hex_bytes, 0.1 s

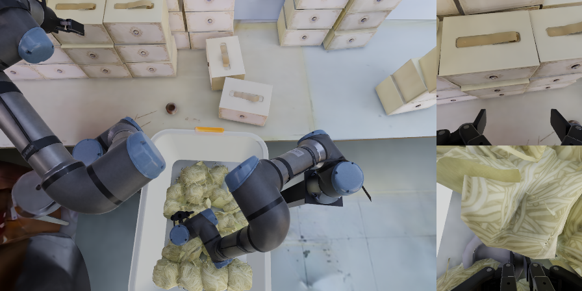R -138 1304 -41, 0 100 0, 96 0 27, 15. L -491 676 620, 5 88 46, 99 0 -11, 87. Camera 1087, 1 95 31, 100 -1 0

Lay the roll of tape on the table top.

7F980E7CA800800800FF2800800800800800800009
